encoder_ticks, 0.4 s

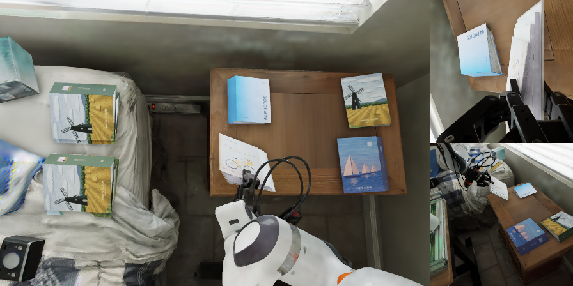R joints 15 22 14 -144 -122 142 76, 449 177 106, 66 -18 -73, -67 29 -68, 27. Camera 427 323 876, 15 -9 -98, -5 -100 8
2216,2297,2206,407,664,3662,2909,27

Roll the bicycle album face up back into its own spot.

2196,2348,2184,397,387,3604,3006,0
